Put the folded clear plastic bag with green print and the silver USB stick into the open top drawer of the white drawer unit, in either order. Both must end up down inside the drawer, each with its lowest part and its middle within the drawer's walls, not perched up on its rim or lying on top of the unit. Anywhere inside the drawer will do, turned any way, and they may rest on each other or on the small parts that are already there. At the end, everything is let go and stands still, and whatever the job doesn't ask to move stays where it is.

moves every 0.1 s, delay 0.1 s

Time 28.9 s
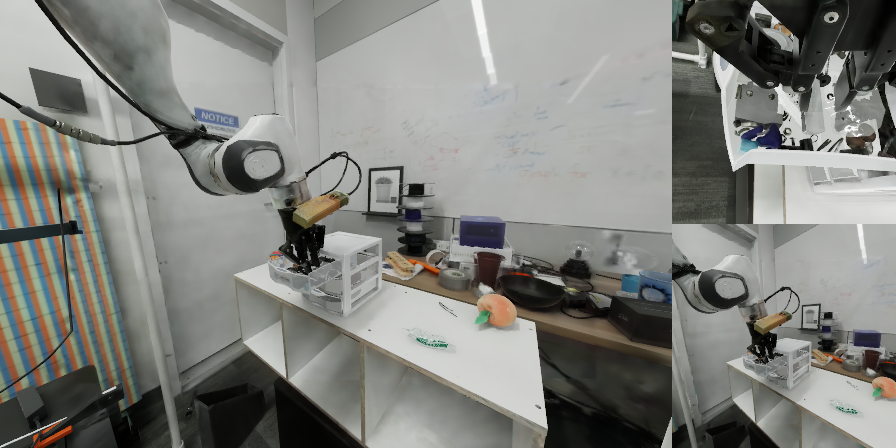C511 R483554378518596520438527426026e406431290

R528447467495496504511
R534464467495495504511
R537481471494494505508
R525494481495496505500
R527503486495495506515
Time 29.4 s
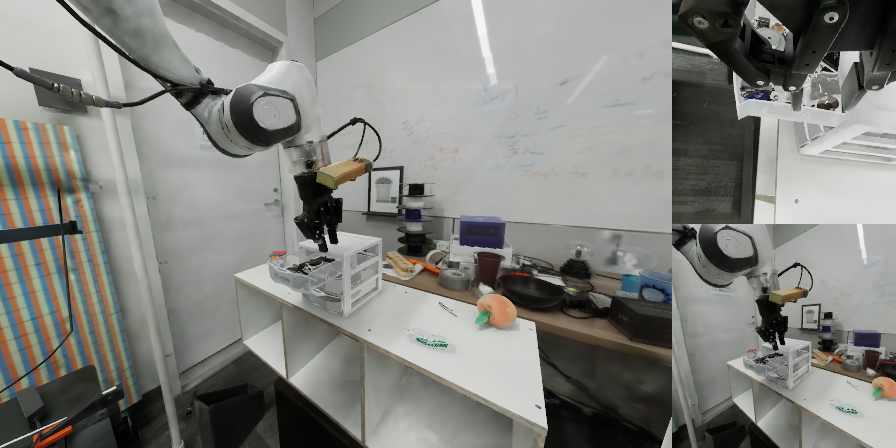C511 R496540367516597516442522422037e404430285

R530509490495495506515
R537513489495494507513
R531511491496496506500
R532514491496495506513
R533516492496495506513
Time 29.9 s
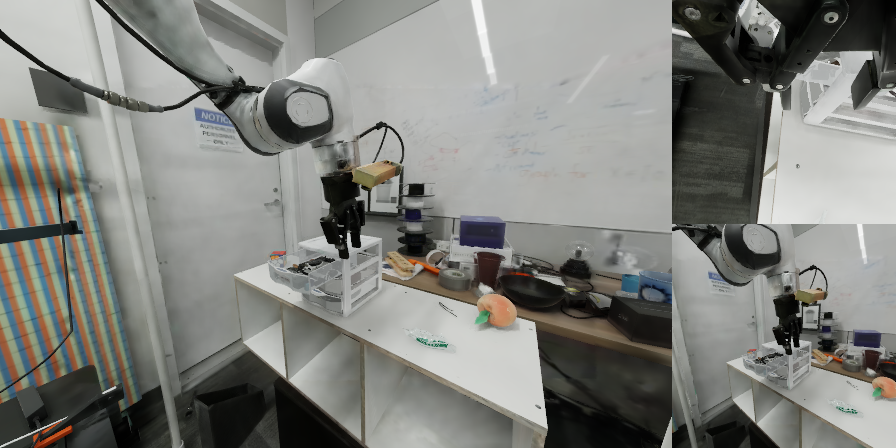C511 R508543362512599512447517417055e412433288

R537518491495494506511
R529514493496496506500
R531517493496496506500
R532520493496495506500
R536523491495494506500
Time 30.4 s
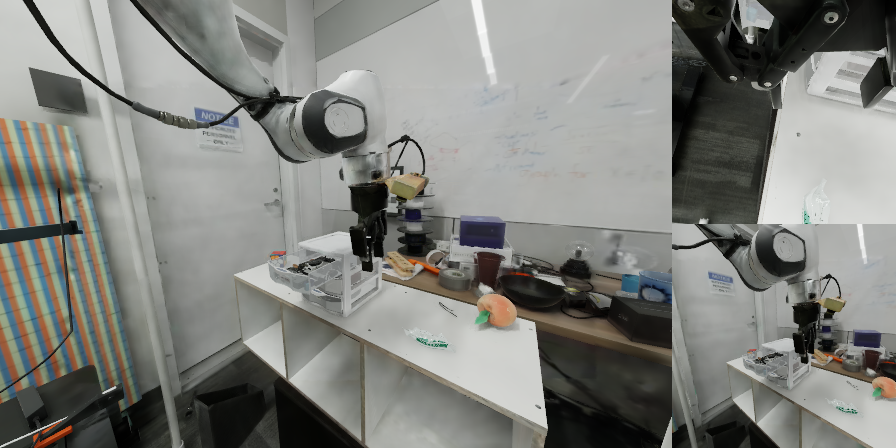C511 R520549358508599508452511413066e422439292

R529519493496495505500
R530522493495495505500
R531524492495495505500
R535527491494494505500
R529522492495495505500
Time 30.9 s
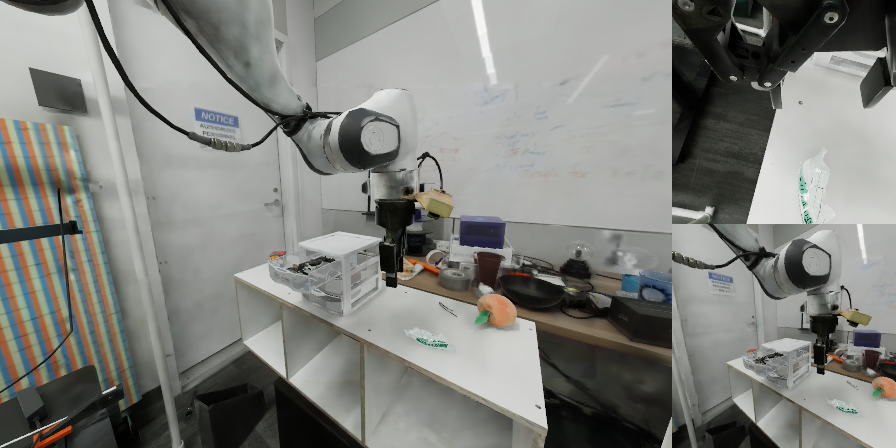C511 R531558356504600505457506410066e432447296

R529526492495496504500
R527527493496497504500
R526527493496498503500
R523525493496498503500
R517518494497499503500
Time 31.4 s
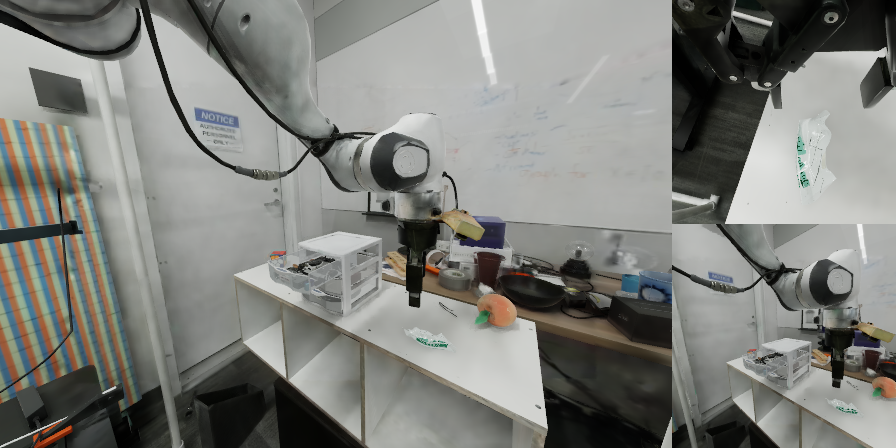C511 R540568353502600502461503408066e441455299

R512515495497499503500
R508513496498499503500
R506512496498500502500
R504511496498500502500
R503510496
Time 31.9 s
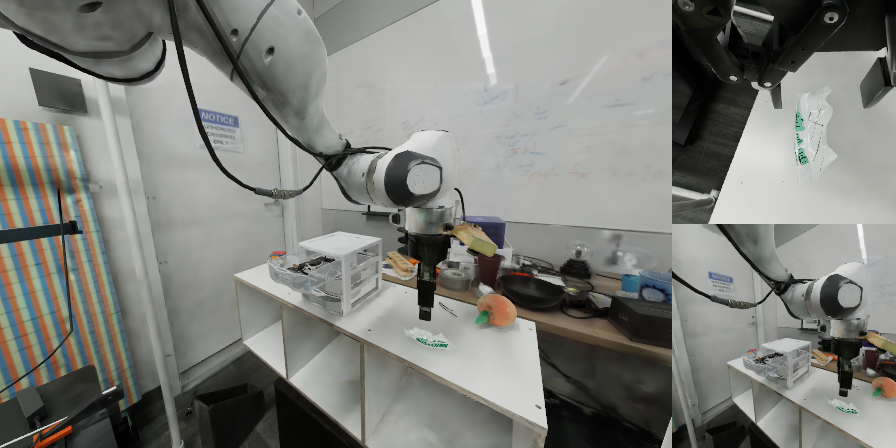C511 R544574353501600501462502408066e445461300

R504509497
R505509497
R505509496
R505508496
R504505496
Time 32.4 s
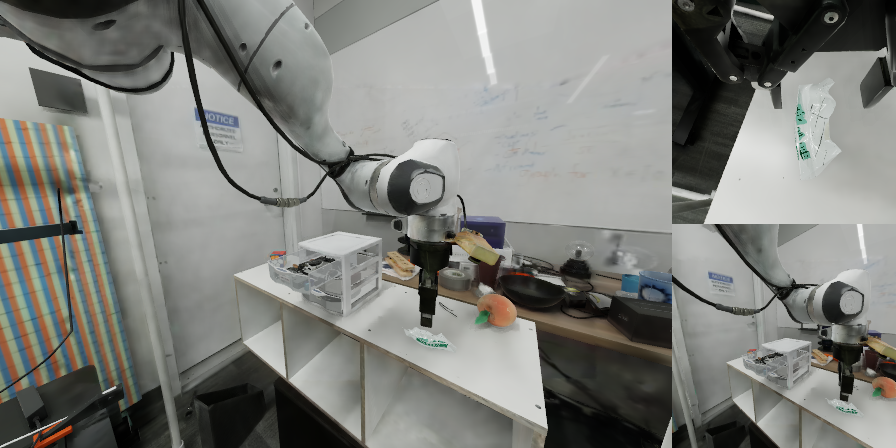C511 R544577352500600501462501408066e447463301

R503502497
R503501498
R502500498
R502500498
R501500498
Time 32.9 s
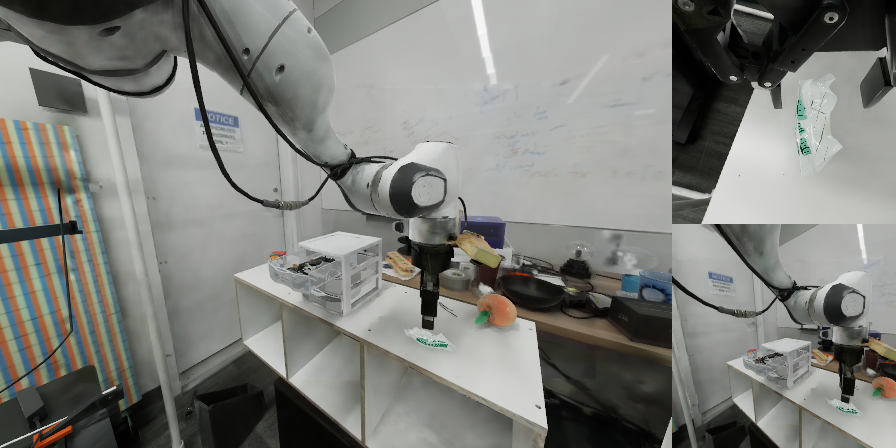C511 R545578352501600501462501408066e447464301

hold
hold
R498500499
R498500500
R498499501
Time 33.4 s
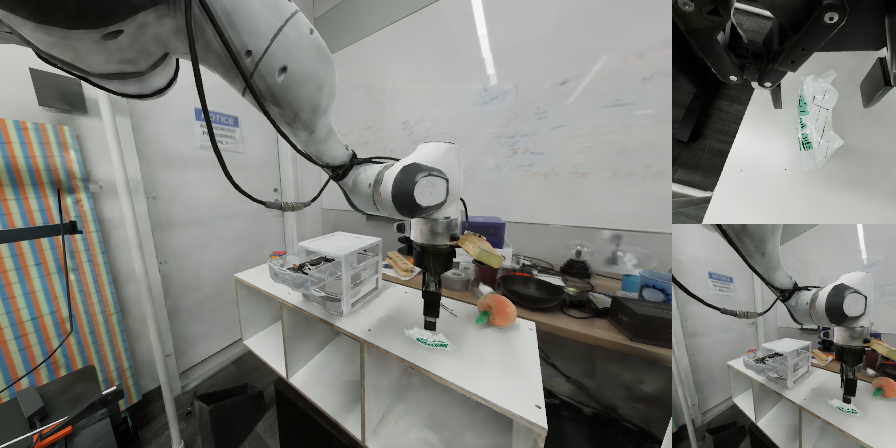C511 R546578351500600500462500407066e448465301

hold
hold
hold
hold
hold
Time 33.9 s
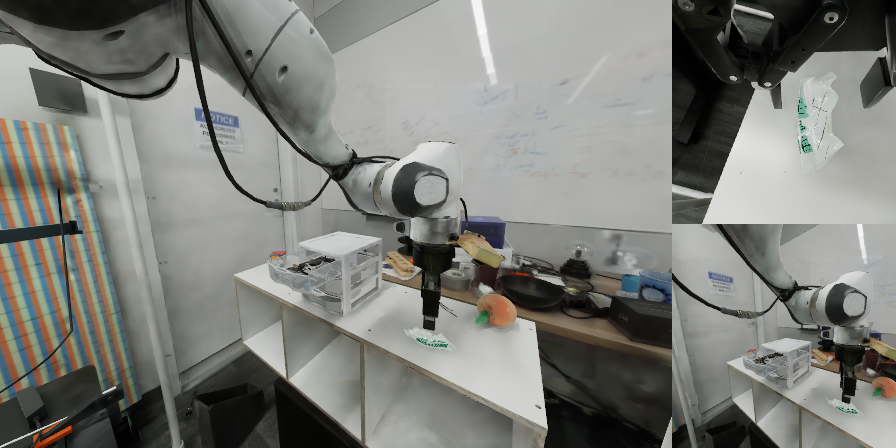C511 R545578352500600500462500408066e448465301

hold
R500510499500501500500
R500517500500502500500
R500522500
R502523501500502500500
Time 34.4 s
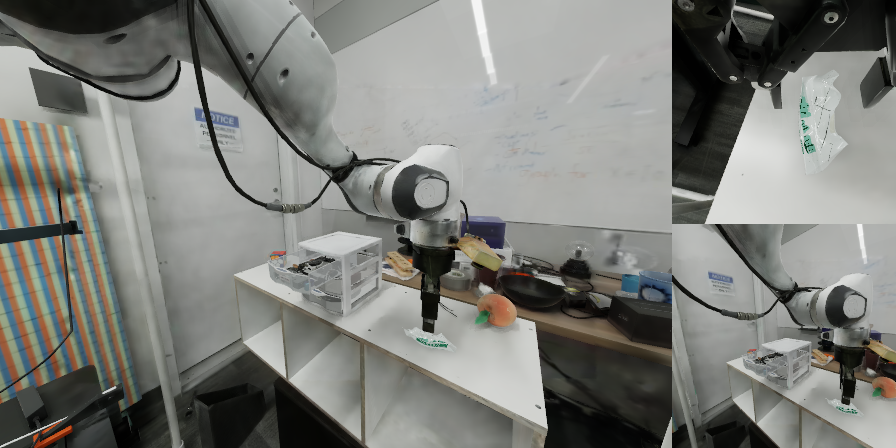C511 R544581351498600499460498408066e448466301

R504518502
R506515503501502498500
R507512503501501497500
R507511503501501497500
R507511503501500497500
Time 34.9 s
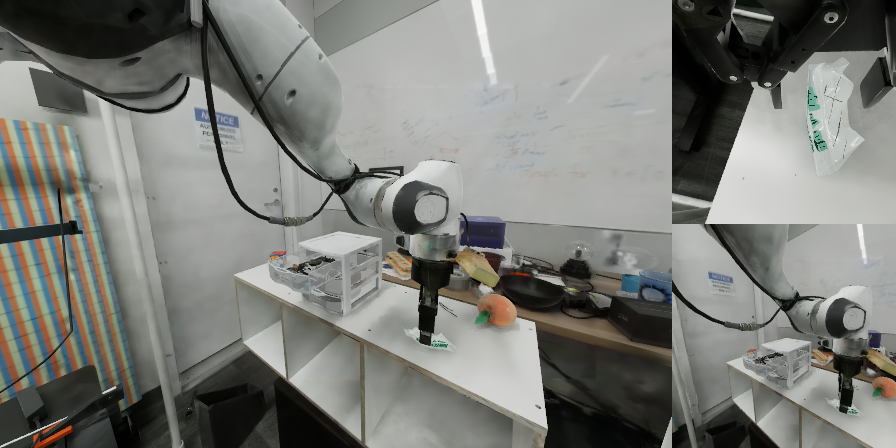C511 R544586351497600498459497409066e450469302

R507511503501500497500
R507511503501500497500
R507508503502500497500
R507505503502500497500
R507503503502500497500
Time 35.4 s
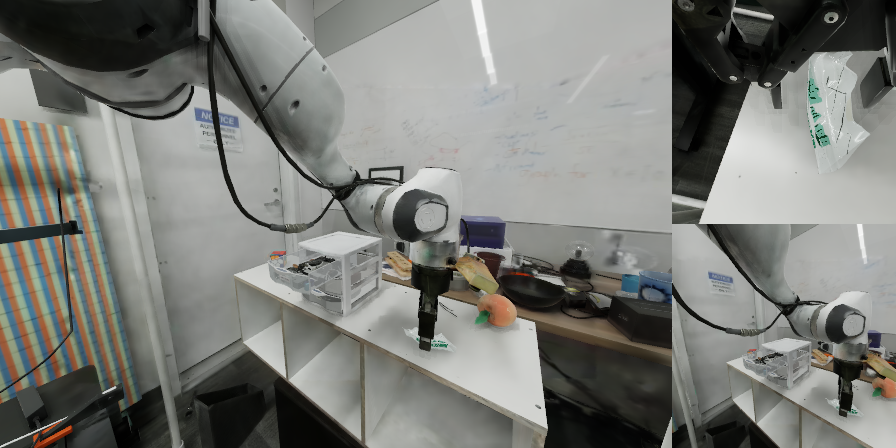C511 R544589351497600498459497409066e450470302

R506502503501500497500
R506502504501500497500
R506502504501500497500
R504502503
R502502502
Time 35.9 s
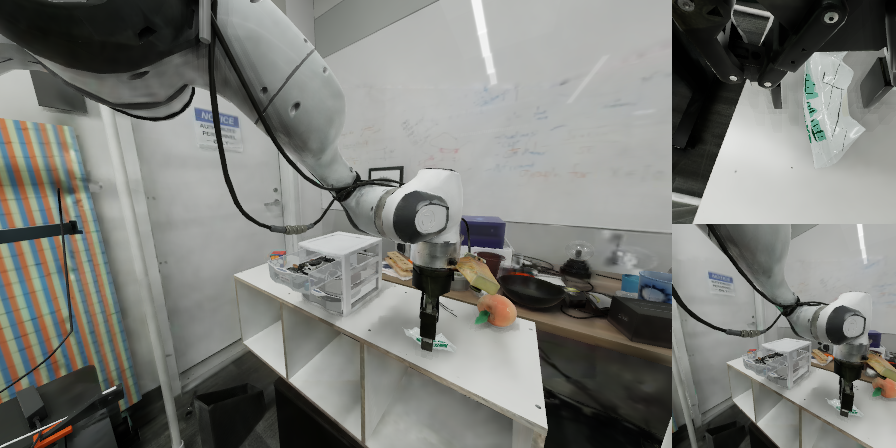C511 R545589351499600499458499409066e451470302

hold
hold
hold
hold
hold
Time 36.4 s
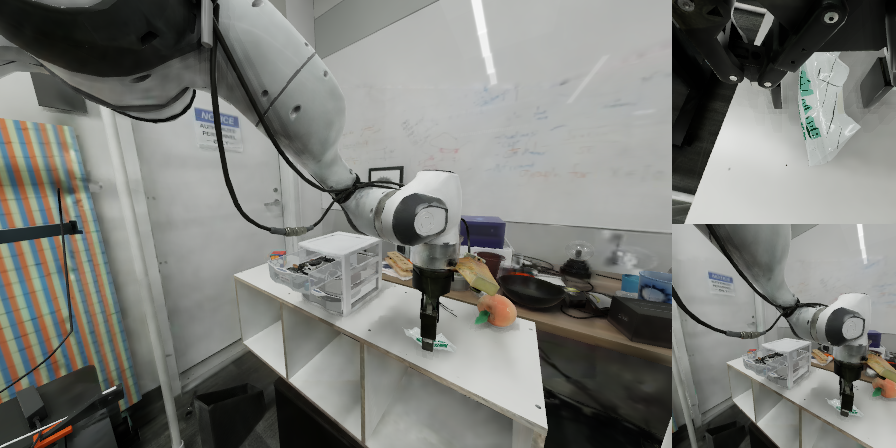C511 R545590352499600500458499409066e451471302

R500499498
R500499498
R500499498
R500499498500500500460
R500499498500500500460
R499499499500500500460
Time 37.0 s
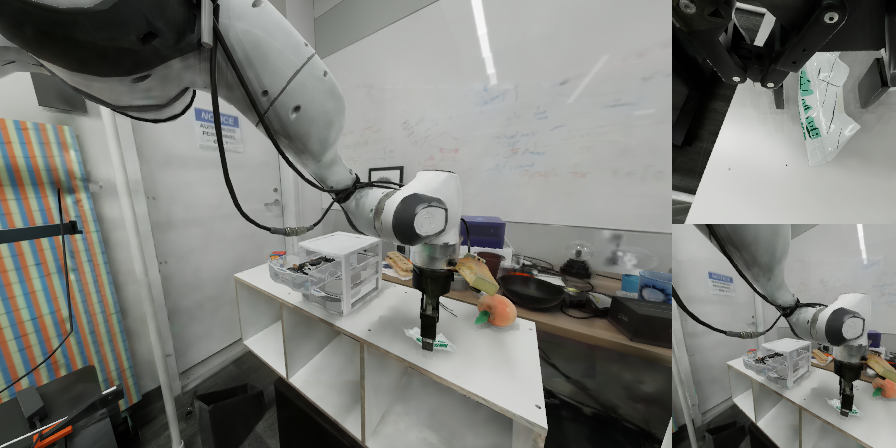C511 R546590352500600499458499409052e451471302

R499499499500500500460
R499499500500500500460
R499499500500500500468
R499499500500500500468
R499499500500500500468
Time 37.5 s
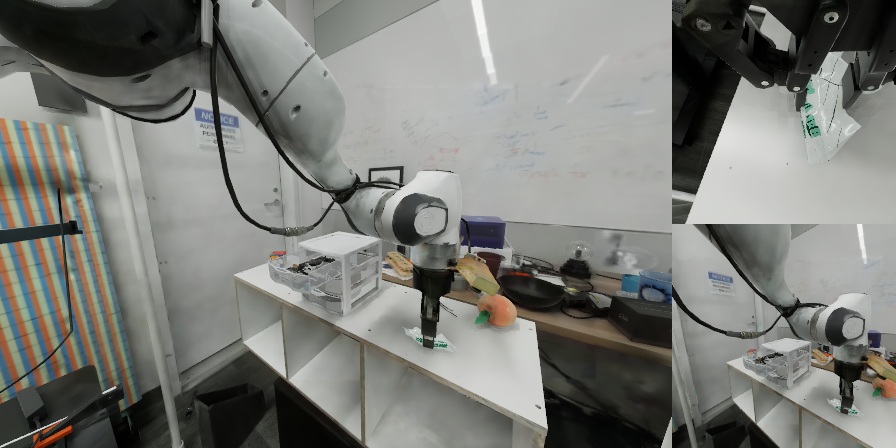C511 R546590352500600499458499409032e451470302

hold
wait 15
R497486498
R494472497
R485452496
R477437495501501500490
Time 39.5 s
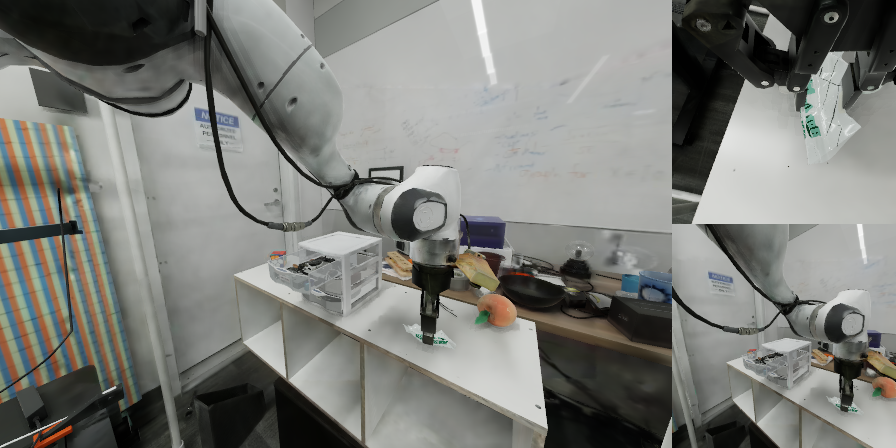C511 R546585352501600500458500409032e448466301

R464429495501503501490
R454427496501505501490
R445430499502507501490
R439435502503507502490
R434441506503508502490
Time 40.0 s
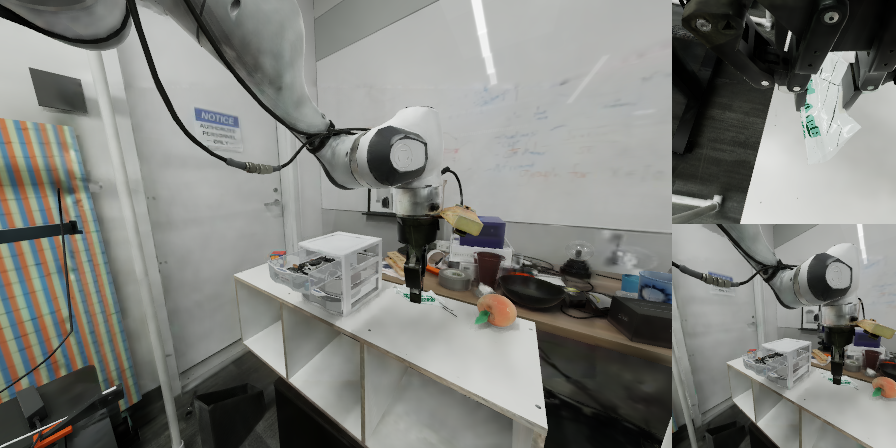C511 R535559352505600502453504412032e435449296

R431446509503508502490
R434456511503507501490
R439465512503506501490
R445471512503505501490
R462481509502504501490
